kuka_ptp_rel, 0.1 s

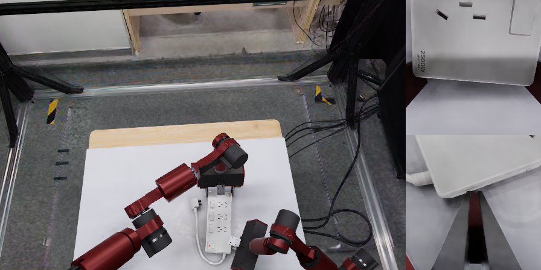R joints 121 -84 -131 -115 35 112 -5, 241 -88 20, 15 30 -94, 89 -45 0, 0. L joints -135 -127 143 -33 -31 94 124, 437 -52 20, -25 0 -97, 4 100 -1, 86. Camera 70 26 1203, 46 -2 -89, -7 -100 -1

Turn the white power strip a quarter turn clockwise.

R: PTP_REL {A1 0.06, A2 -1.20, A3 -0.57, A4 0.94, A5 -1.27, A6 -0.10, A7 0.65}
L: PTP_REL {A1 -0.14, A2 -0.53, A3 0.75, A4 0.77, A5 0.33, A6 -0.53, A7 2.40}
L: GRIP(82.2)
